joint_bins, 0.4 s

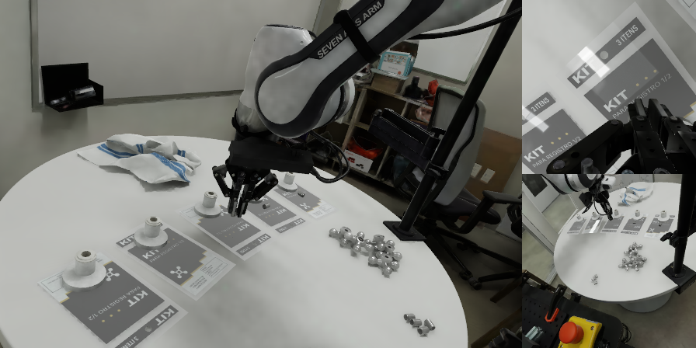R joints -7 60 2 -86 -8 147 44, 686 -57 47, 1 -2 -100, 68 73 -1, 11. Camera 380 460 403, 43 -81 -41, -80 -55 25

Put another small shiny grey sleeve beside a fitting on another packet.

128 130 128 131 128 127 129 1
